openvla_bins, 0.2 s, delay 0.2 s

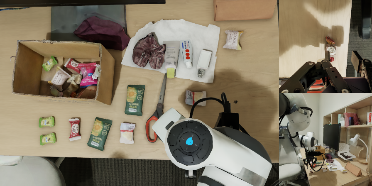R 136 151 784, 17 22 96, -3 98 -22, 44. Camera 868, -15 -17 -97

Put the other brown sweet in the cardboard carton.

128 128 128 128 128 127 126
